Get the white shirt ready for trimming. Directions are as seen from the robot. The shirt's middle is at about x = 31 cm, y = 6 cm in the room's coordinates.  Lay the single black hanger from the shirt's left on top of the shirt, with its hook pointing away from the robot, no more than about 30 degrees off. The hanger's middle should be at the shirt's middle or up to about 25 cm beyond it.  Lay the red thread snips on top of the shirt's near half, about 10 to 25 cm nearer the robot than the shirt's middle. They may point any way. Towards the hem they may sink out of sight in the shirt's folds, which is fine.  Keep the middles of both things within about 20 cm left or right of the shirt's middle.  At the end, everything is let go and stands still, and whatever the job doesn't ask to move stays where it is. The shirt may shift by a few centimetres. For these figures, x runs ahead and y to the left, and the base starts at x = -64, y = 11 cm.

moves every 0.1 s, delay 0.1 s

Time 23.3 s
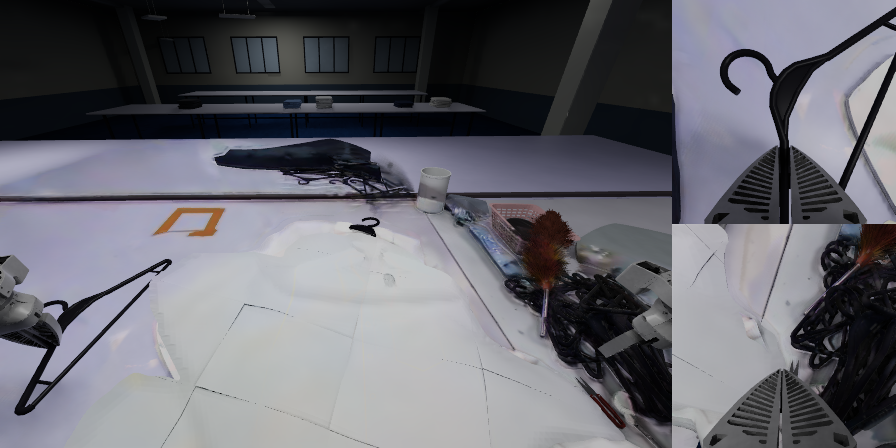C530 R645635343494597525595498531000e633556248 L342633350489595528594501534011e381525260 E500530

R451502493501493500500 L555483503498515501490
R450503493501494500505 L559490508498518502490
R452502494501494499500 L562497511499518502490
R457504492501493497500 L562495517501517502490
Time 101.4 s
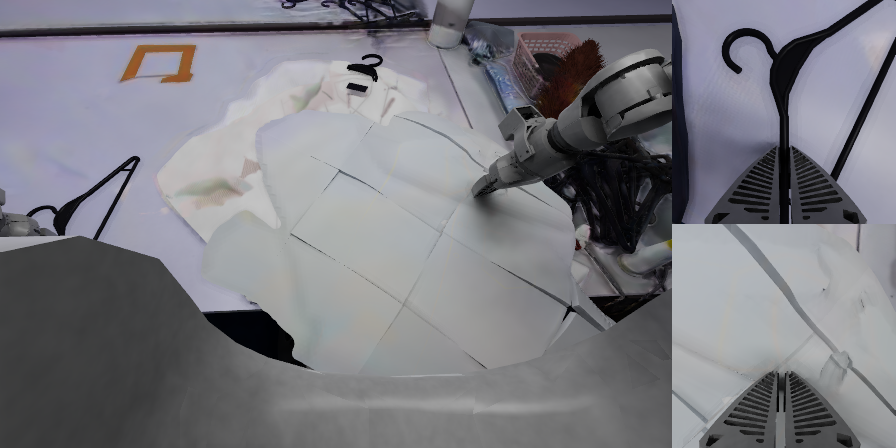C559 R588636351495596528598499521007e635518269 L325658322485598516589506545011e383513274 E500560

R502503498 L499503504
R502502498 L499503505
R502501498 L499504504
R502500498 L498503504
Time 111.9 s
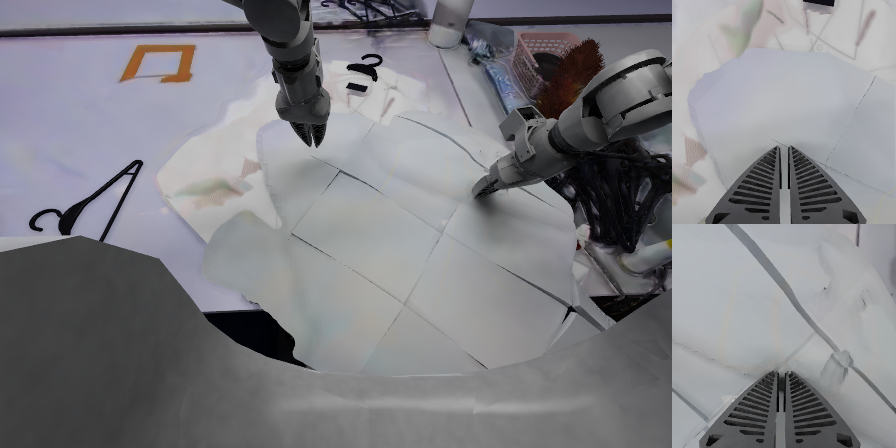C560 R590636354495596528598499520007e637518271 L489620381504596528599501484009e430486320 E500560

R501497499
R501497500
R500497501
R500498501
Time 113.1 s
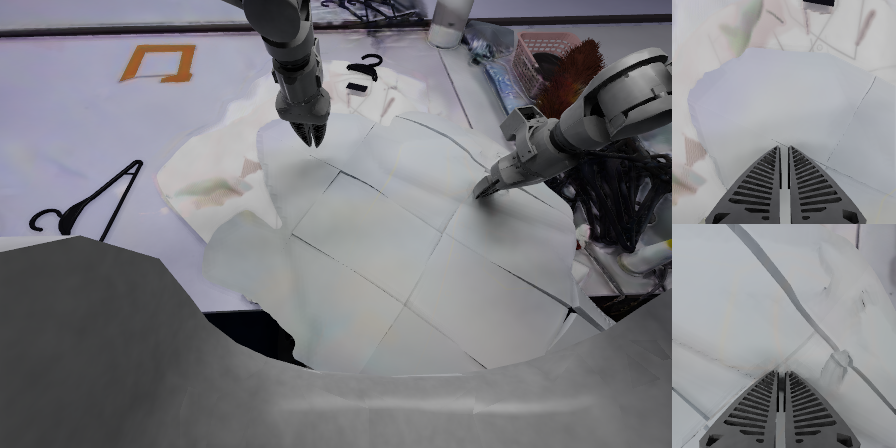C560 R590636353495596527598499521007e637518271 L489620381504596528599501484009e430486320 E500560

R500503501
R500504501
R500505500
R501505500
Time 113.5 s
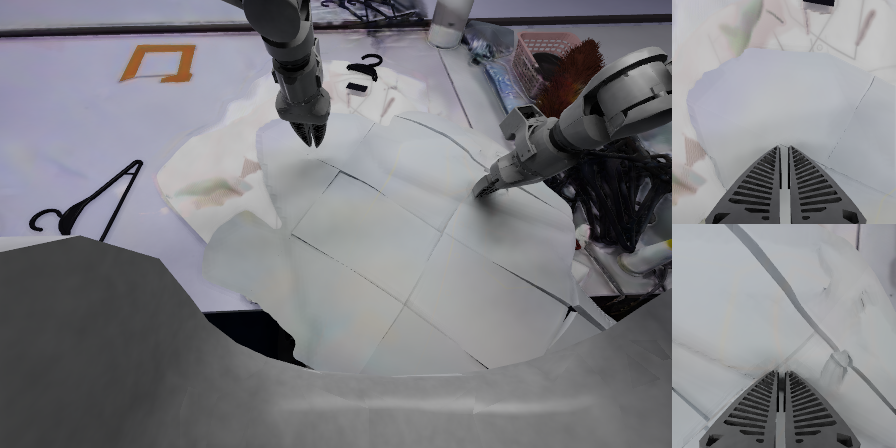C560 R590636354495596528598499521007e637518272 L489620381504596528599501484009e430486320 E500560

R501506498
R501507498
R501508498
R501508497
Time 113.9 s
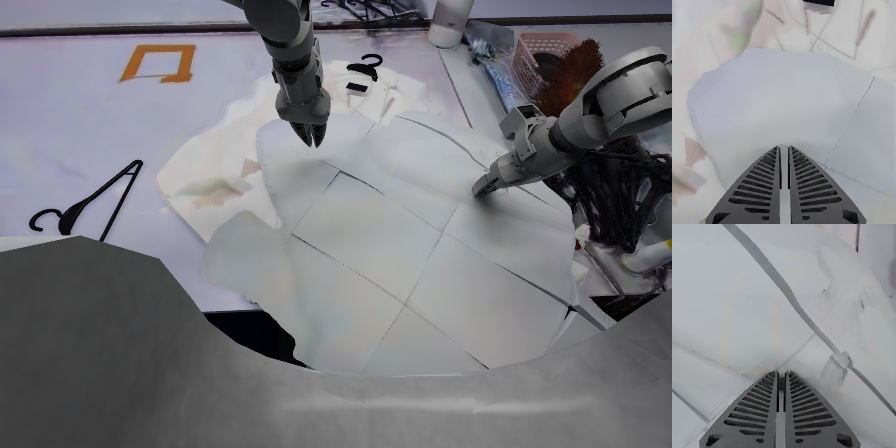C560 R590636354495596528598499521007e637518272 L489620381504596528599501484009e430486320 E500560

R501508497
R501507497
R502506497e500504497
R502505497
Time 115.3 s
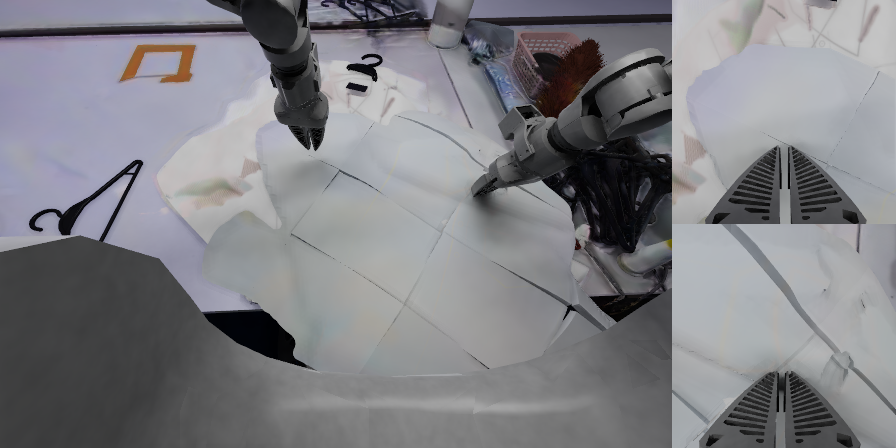C560 R590636355494596528598500521007e637518272 L487622380504596527599500484009e430486320 E500560

R502505496 L499503500
R502504496 L499504500
R503504496 L499503500
R503504496 L498503500
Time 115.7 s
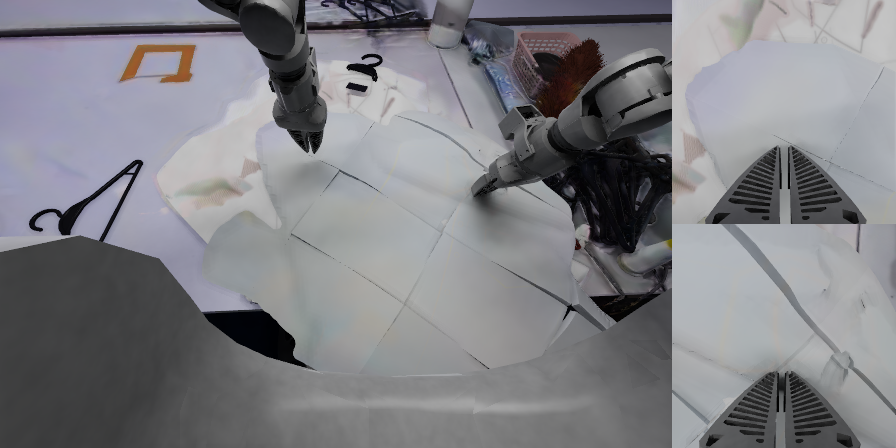C560 R590636355494596528598500520007e637519272 L487623379504596527599500484009e430486320 E500560

R502503496 L497505499
R502502497 L497506499
R502501497 L498506499
R502501497 L499506500
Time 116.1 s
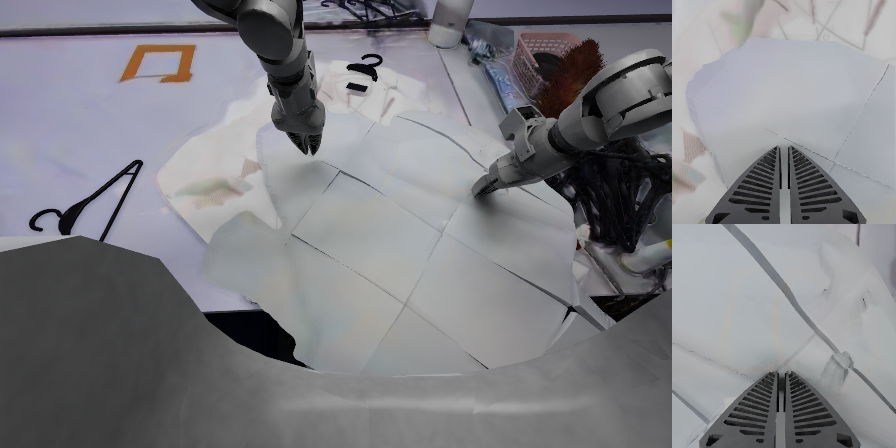C560 R590636354495596528598500520007e637519271 L486624379504596528599500484009e430486320 E500560

R501500498 L500507500e504500503
L500506501e505499502
L501504502
R500501499 L500504502
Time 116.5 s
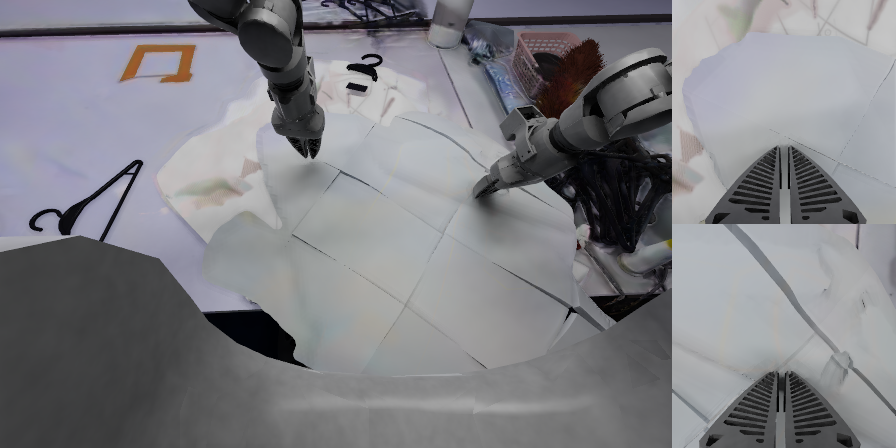C560 R590636354495596528598499521007e637519271 L486626378504596527599500483009e431486320 E500560

R500502499 L499504502
R500502500 L499505502
R500502500 L500506503
R500503500 L500506503
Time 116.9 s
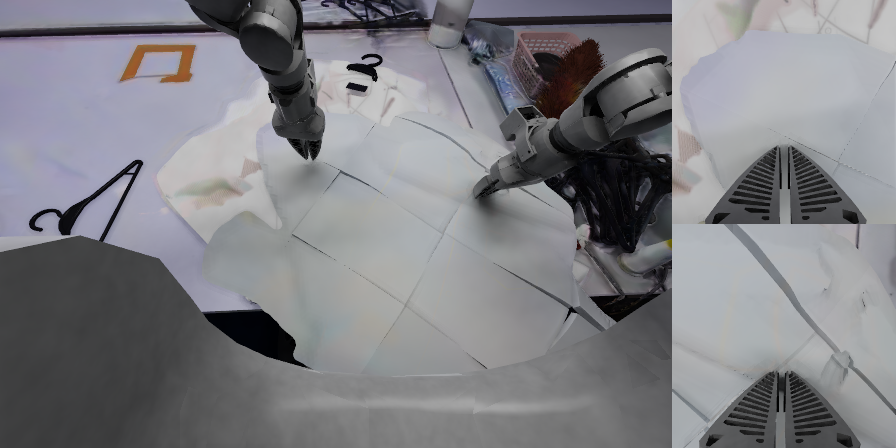C560 R590636353495596527598499521007e637519271 L486628378504596527599500484009e431487321 E500560

R500503500 L499506502
R500503500 L499506502
R500503500 L499505502
R500503500 L500505502
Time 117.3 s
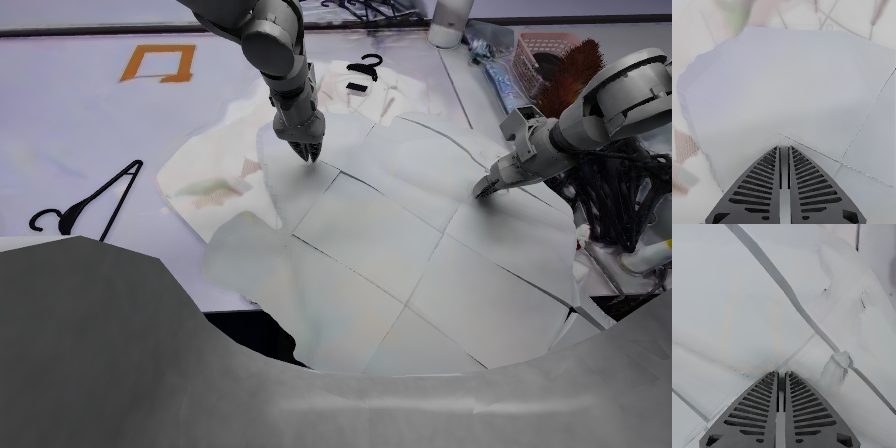C560 R590636354495596528598499521007e637519271 L486629378504596527599500484009e431488321 E500560

R500504500 L500506503
R500504499 L499505503
R500504499 L499506502
R501503499 L499506502
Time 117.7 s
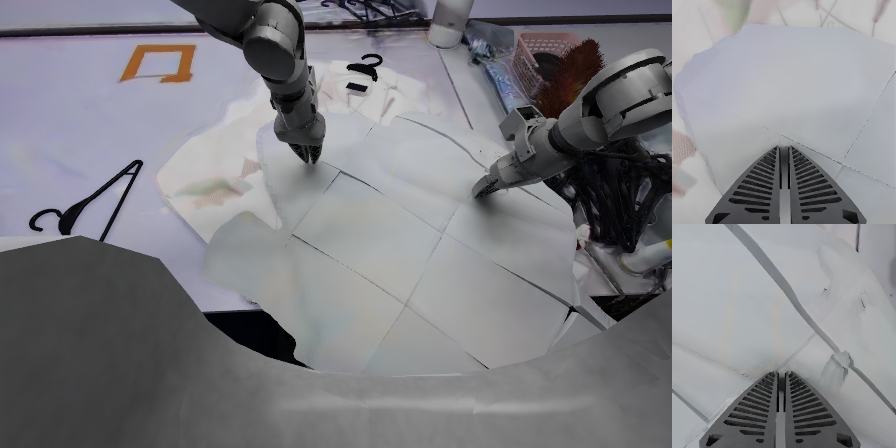C560 R590636354495596528598499521007e637519271 L486631378504596527599500484009e432489322 E500560

R501502499 L499505502
R501501499 L499506502
R501500499 L499507502
R501499499 L499506502
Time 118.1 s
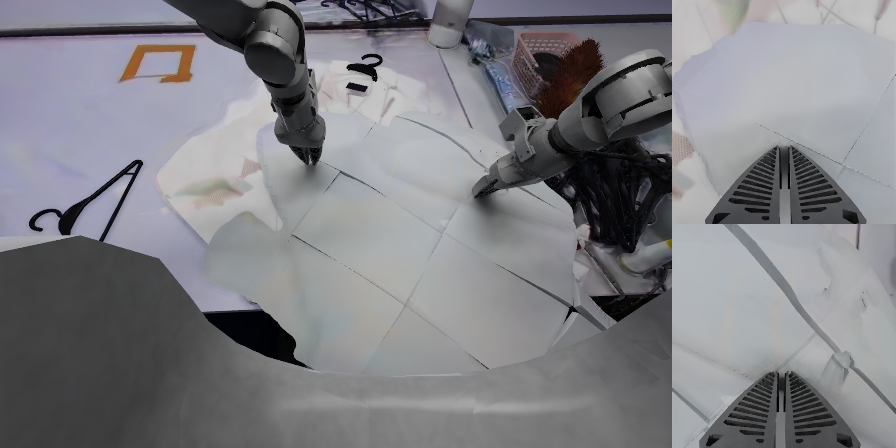C560 R590636354495596528598499521007e637519271 L486632378504596527599500484009e432490322 E500560

R501498499 L500500500
R501498499
R501497500
R500497501
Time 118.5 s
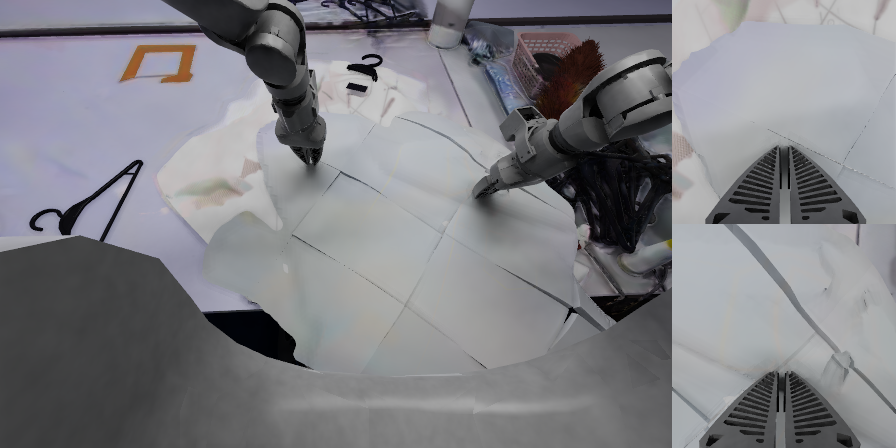C559 R589636351495596528598499521007e636519269 L485632375504596528599500484009e431490319 E500560

R500497501
R500497502
R500498502
R500498502
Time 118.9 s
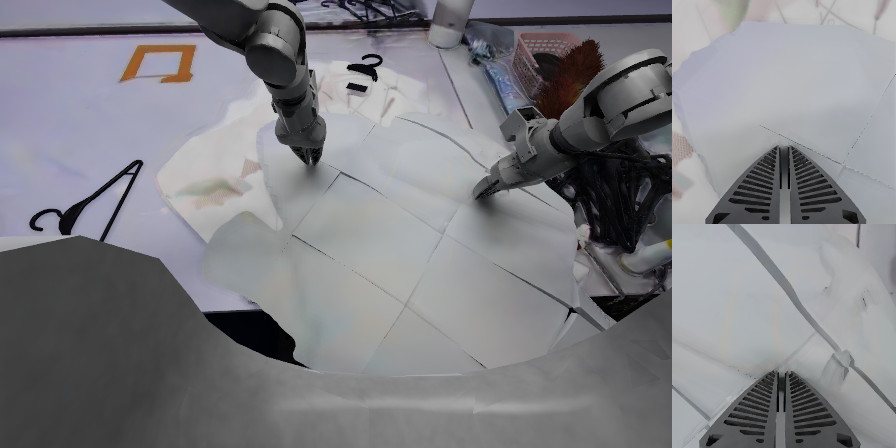C559 R589636350495596527598499521007e636519268 L485632375504596528599500484009e431490319 E500560

R500498502
R500498502
R500503502 L500503500
R500505502 L500503500
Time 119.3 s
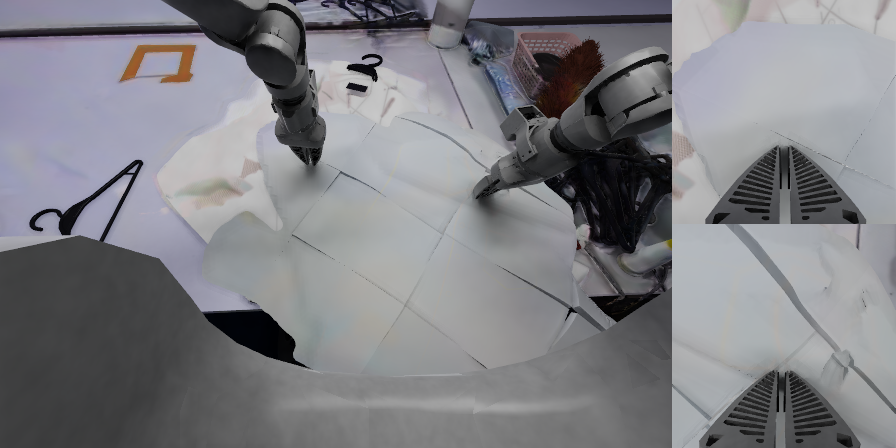C559 R589636350495596527598499521007e636519269 L485632375504596528599501484009e431490319 E500560

R497505503 L497504501
R495507502 L494504501
R493507502 L492504502
R493506502 L490503502
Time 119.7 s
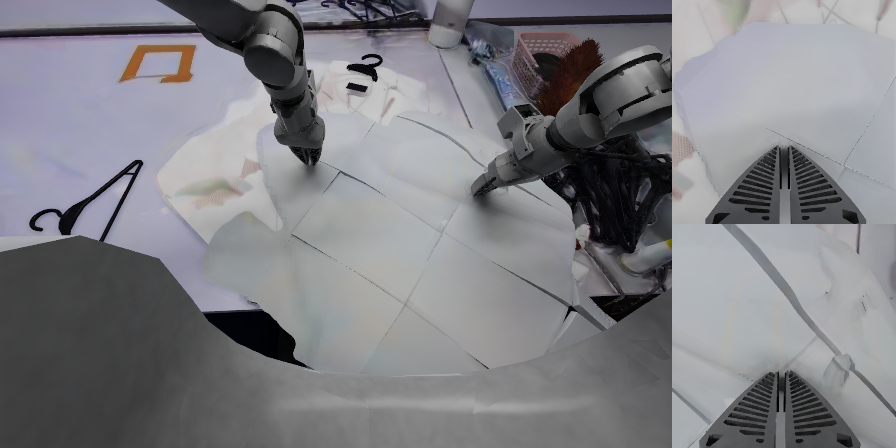C559 R587636352495596528598499521007e635517271 L484633376505596528599500484009e430490319 E500560

R492506502 L488502501
R492506502 L488501501
R492506502 L489501501
R492506502 L491502501
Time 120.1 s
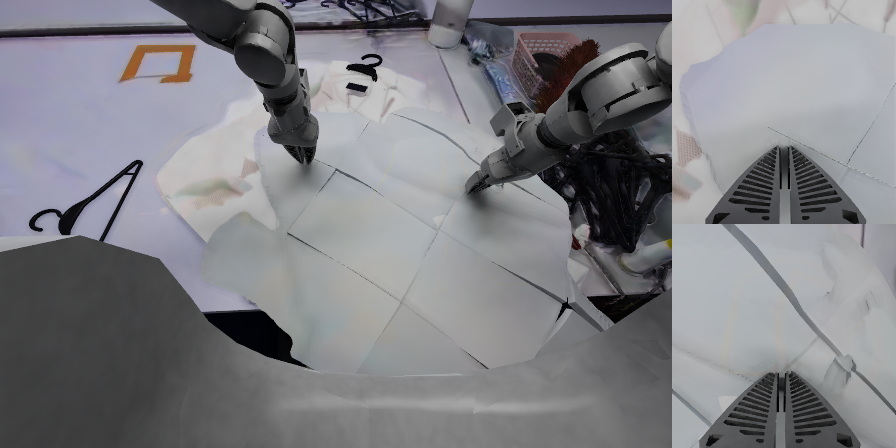C559 R584636354495596528598499521007e634515275 L480632376504596528599500485009e428490318 E500560

R492506503 L491503501
R492505503 L491503501
R492504503 L491503501
R492503503 L491503501
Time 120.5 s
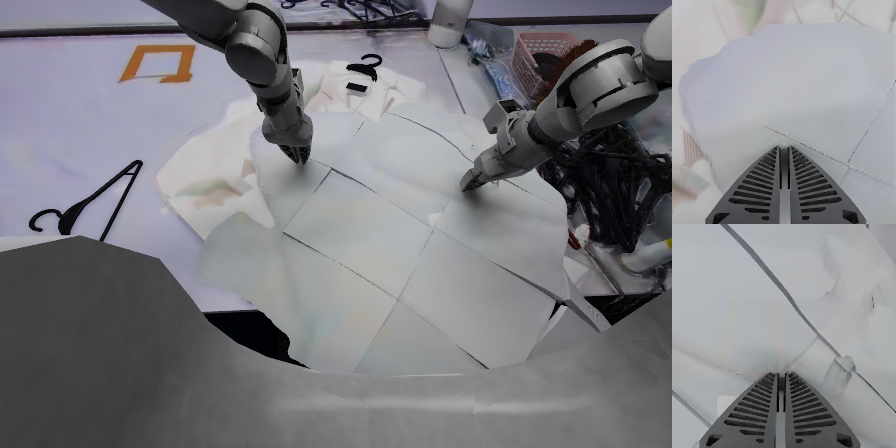C559 R581635355495596528598499522007e633514278 L477632377504596528599500485009e426490317 E500560

R491503504 L490503501
R490504504 L489502501
R490505504 L489502501
R490505505 L490502501
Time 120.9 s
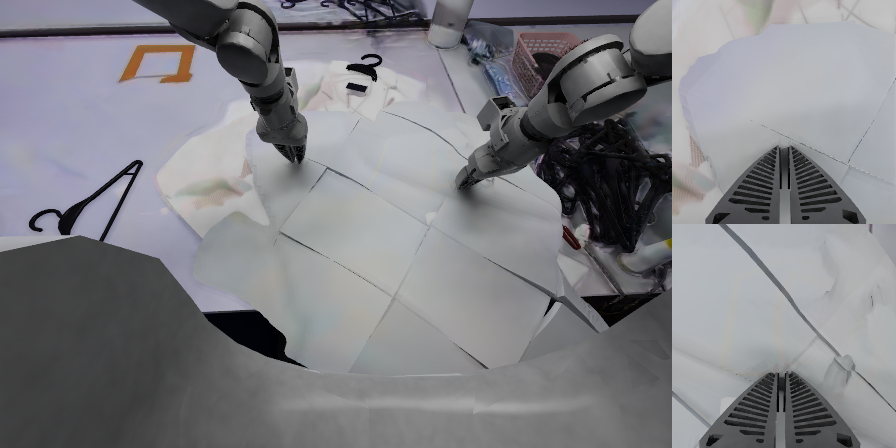C559 R579635357495596528598498522007e632513282 L474632377504596528599500484009e425489316 E500560

R491504505 L491502501
R492504504 L492502501
R493504504 L493502501
R493504504 L493503501
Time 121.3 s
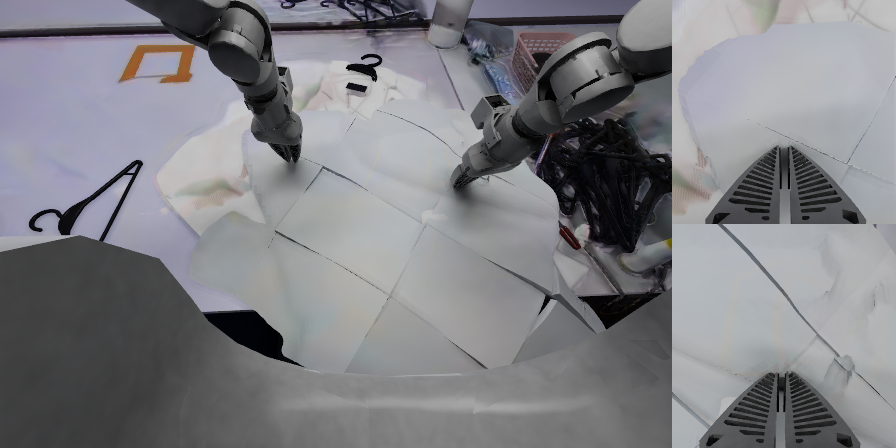C559 R576635358496596527598498522007e631512285 L472632378504596528599500484009e423489316 E500560

R493503505 L492503501e493504500
R492503505 L492503501e493504500
R493503505 L493503500
R494503504 L496502500
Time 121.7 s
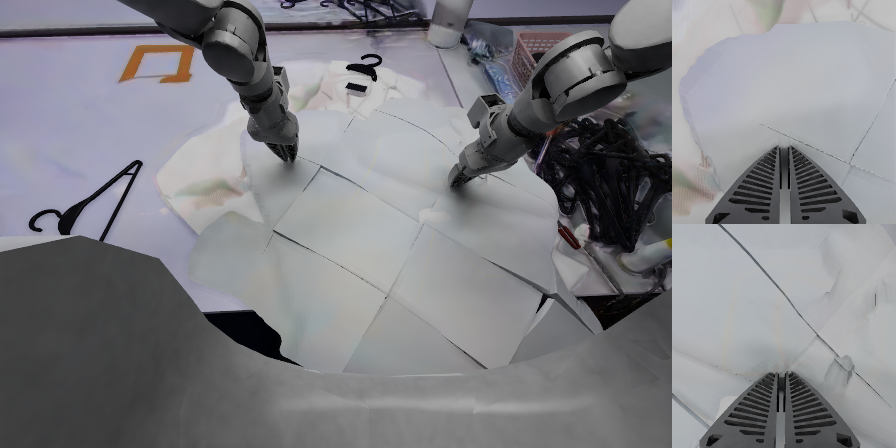C559 R575635358496596527598498522007e630512287 L470632378504596528599500484009e421490315 E500560

R495503504 L497502500
R496502504 L498503500
R496502504 L498503500
R496502504 L498503500
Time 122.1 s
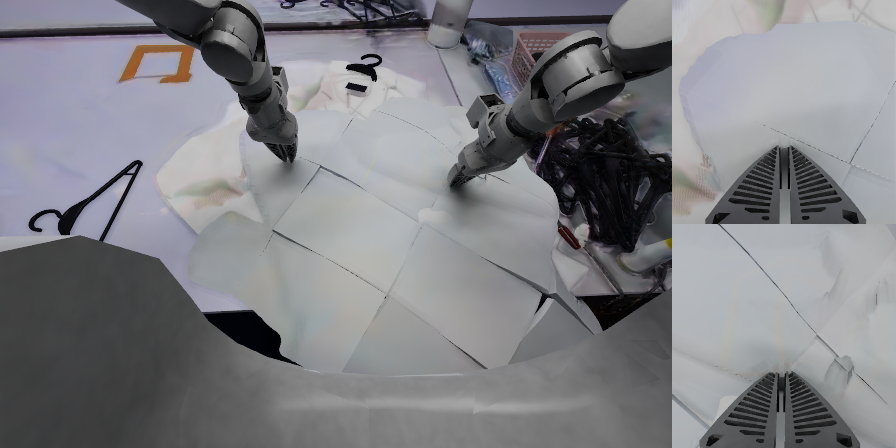C559 R575635358496596527598498522007e630511287 L470632378504596528599500484009e421490315 E500560

R496502504 L498503500
R496502504 L498503500
R496501504 L498503500
R496501504 L498503500
R496501504 L498503500
R496501504 L498503500
R496501504 L498503500
R496501504 L498503500
R496501504 L498503500
R496501504 L498503500
R496501504 L498503500
R496501504 L498503500
R496500504 L498501500
R496500504 L498501500
R492499506 L494502501
R488499508 L491502501
R486500510 L488503501
R484501512 L488503501
R482500513 L488503501
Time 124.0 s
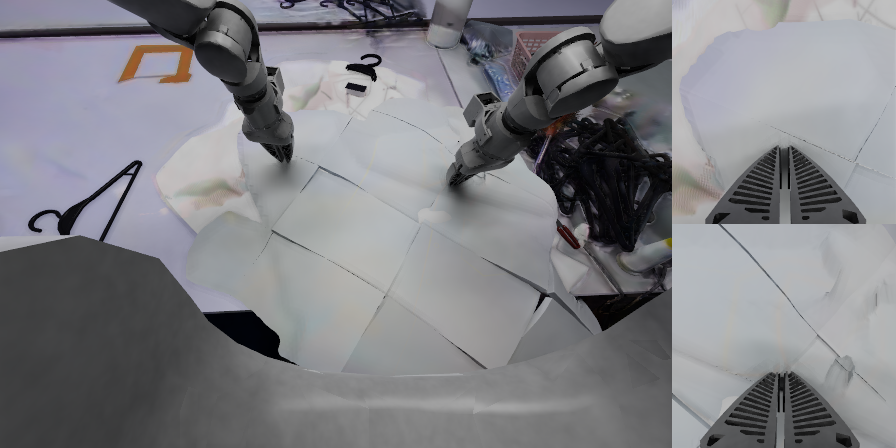C559 R573635359497597526598497522005e628511289 L467633378504596528599500484009e420490314 E500560

R482500514 L489503501
R480499515502500503500 L488503501
R478498517502500504500 L488503501
R476497517502501504500 L488503501
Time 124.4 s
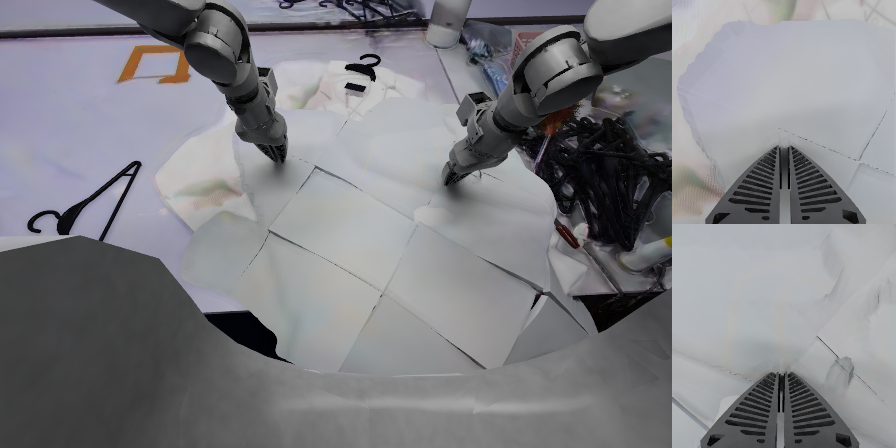C559 R571636360498597524598496522004e626510293 L463633378504596528599500484009e418490313 E500560

R474495519503501504500 L487503501
R472495521503500504500 L487503501e490504498 B500501505
R471494521503500505505 L487502502e490505497 B500502508
R470495522503500505505e492505513 L487503502 B500502511
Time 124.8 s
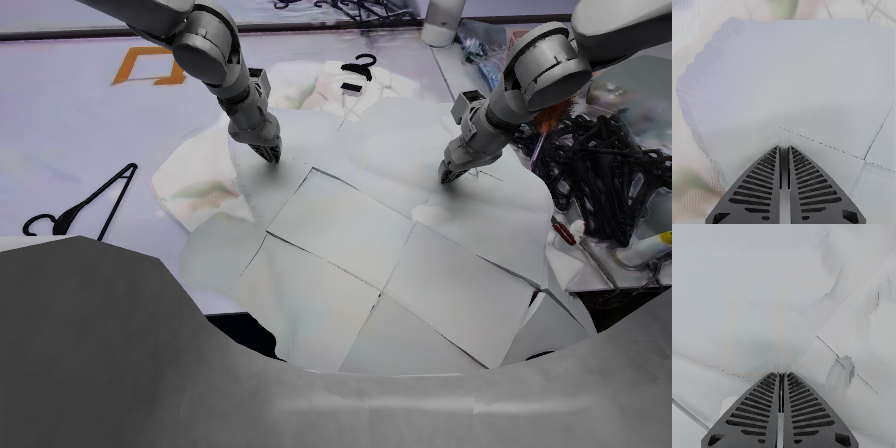C559 R569636361499597524598495522003e624510296 L460633378505596528599500484009e415491312 E500560

R469496522503501505506 L488503502 B500503514
R461493530504500505505e487507519 L487503501 B500503517
R472500519503500503500e490508516 L487503501 B500503517
R489509501 L486503501 B500502513
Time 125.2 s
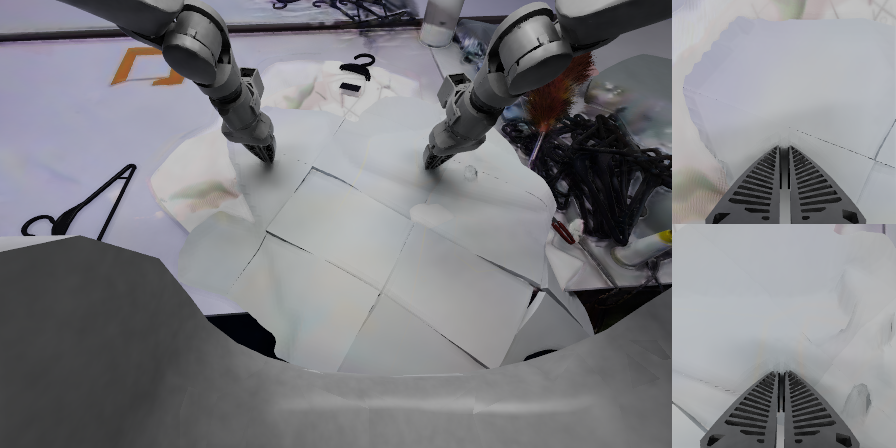C559 R560632369495596528598498522005e621509300 L455634378504596528599500485009e413491310 E500560

R486505502 L487503501 B500502507
R483501504 L485504501
R479497506499500503500e492501511 L484504500
R481497506 L484503500
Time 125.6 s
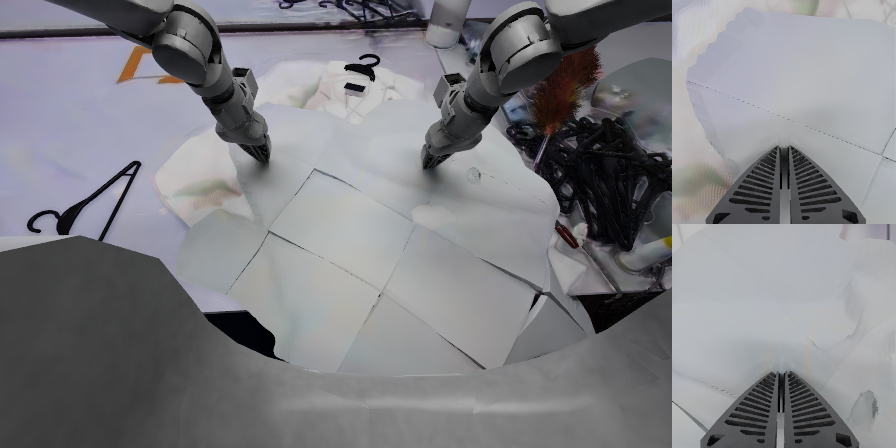C559 R558631370496596528598498521005e620509302 L453634379505596528599499484008e411491309 E500560

R489502503 L487503501
R488503505 L490502501
R489503505 L492502501
R489503505 L493502501
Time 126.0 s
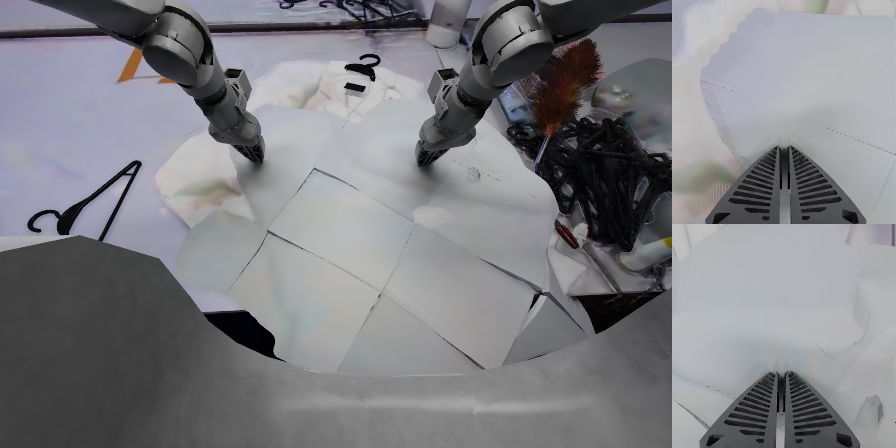C559 R556630370497596527598497521007e617509304 L449634379505596528599500484009e410491308 E500560

R487502506 L493503501
R486501507 L492503501
R486501507 L491503501
R486501507 L492502501
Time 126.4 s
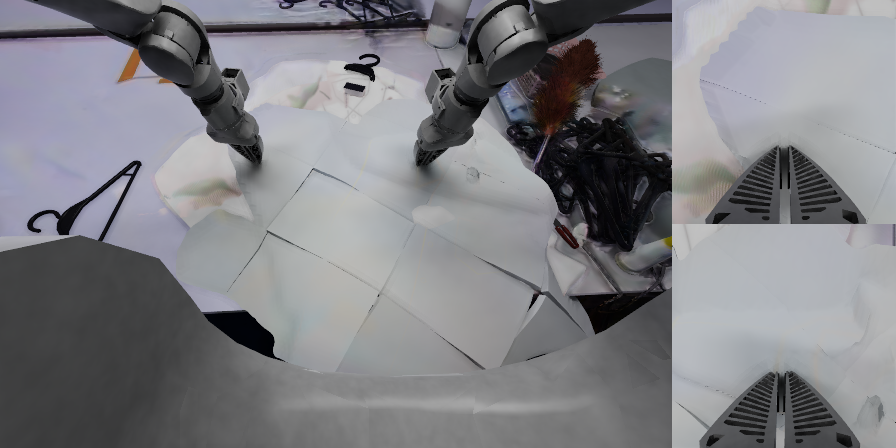C559 R555630371497596526598497521007e616509305 L448634379505596528599499484009e409491308 E500560

R487501506 L493503501
R488500506501500503500 L494503501
R488500506501500503500 L494502500
R488500506501500503500 L495502500
R488500506 L495502500
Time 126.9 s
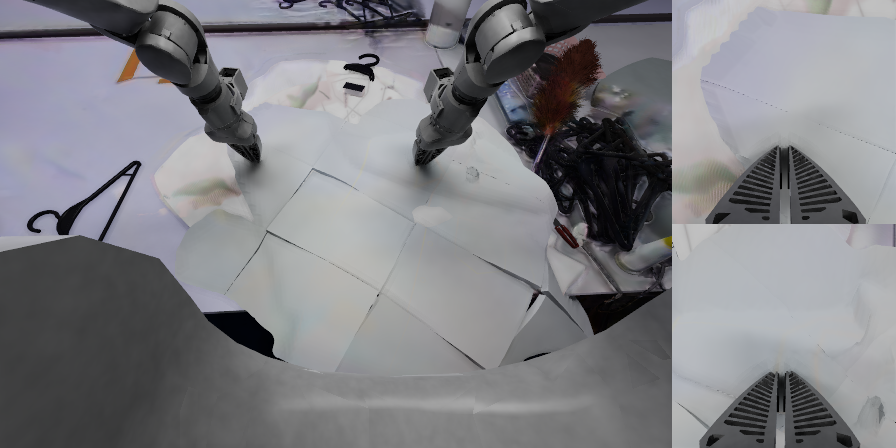C559 R554630371498596526598497521007e616509306 L447634379505596528599500484009e409491308 E500560

R489500506 L496502500
R489501506 L496502500
R489501505 L497502500
R489501505 L497502500
R489501506 L497502500
R490501506 L497502500
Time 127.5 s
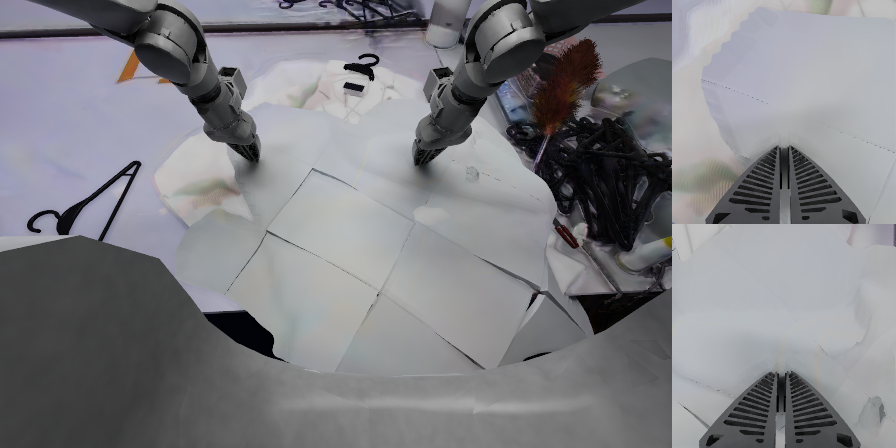C559 R554630371497596527598497521008e616509306 L447633379504596528599500484009e409491307 E500560

R490501505 L497502500
R490501505 L497502500
R490502505 L498502500
R490502505 L498503500
R490502505 L498503500
R491502505 L498502500
R491502505 L498503500
R491502505 L498503500
R491502505 L498502500
R491502505 L498502500
R491503505 L498502500
R491503505 L499502500
R491502505 L499503500
